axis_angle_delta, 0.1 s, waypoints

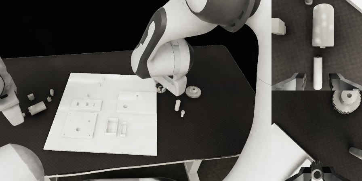R 511 -142 70, 0 2 -100, -81 -59 -1, 15. L 449 401 37, 0 0 -100, -85 -53 0, 33. Camera -122 3 726, 69 -5 -73, -7 -100 0

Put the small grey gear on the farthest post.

right position: 4.5 6.8 -0.3; rotation: -0.61 0.07 -0.79 1.8; gripper: 0.0
left position: -0.1 0.0 0.1; rotation: 0.89 0.40 0.23 0.8; gripper: 3.4
